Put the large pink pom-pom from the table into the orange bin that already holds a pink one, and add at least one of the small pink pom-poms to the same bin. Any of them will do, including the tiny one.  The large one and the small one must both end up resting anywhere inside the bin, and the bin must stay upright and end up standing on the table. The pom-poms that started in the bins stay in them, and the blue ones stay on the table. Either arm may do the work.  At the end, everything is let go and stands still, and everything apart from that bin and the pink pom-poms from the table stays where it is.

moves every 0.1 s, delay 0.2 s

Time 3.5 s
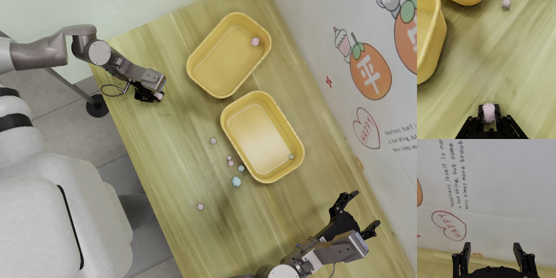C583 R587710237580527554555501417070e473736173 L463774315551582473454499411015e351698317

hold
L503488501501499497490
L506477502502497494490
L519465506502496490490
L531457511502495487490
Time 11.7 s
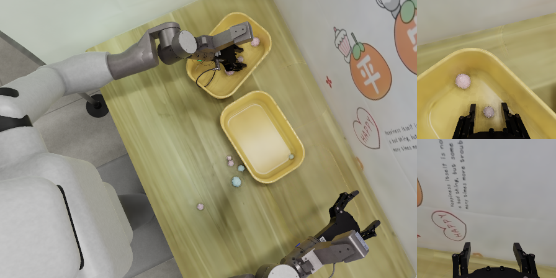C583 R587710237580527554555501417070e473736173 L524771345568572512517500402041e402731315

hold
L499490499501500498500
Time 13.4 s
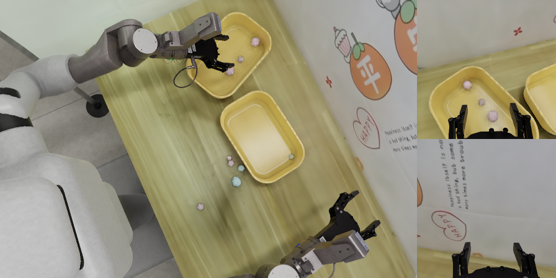C583 R587710237580527554555501417070e473736173 L513741338581557514518500402069e385729312

hold
hold
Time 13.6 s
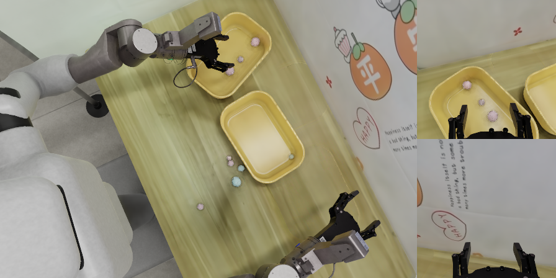C583 R587710237580527554555501417070e473736173 L513741338581557514518500402069e385729312

hold
hold
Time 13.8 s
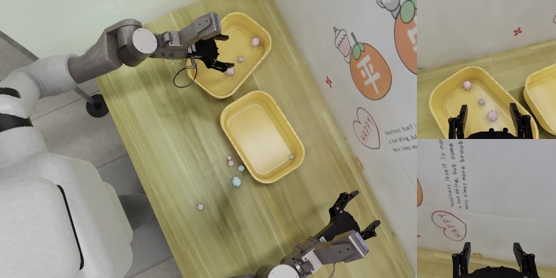C583 R587710237580527554555501417070e473736173 L513740338581557514518500402069e385729312

hold
hold
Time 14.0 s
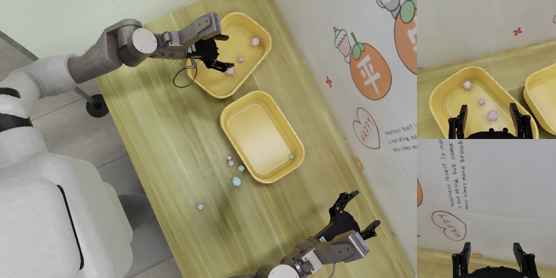C583 R587710237580527554555501417070e473736173 L513740338581557514518500402069e385729312

hold
hold
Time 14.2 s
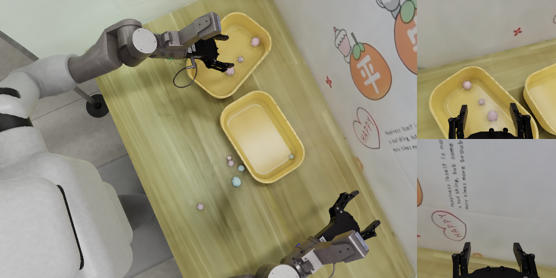C583 R587710237580527554555501417070e473736173 L513740338581557514517499402069e385729312

hold
hold
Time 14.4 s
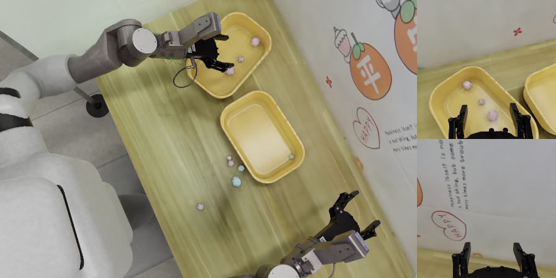C583 R587710237580527554555501417070e473736173 L513740338581557514517499402069e385729312

done
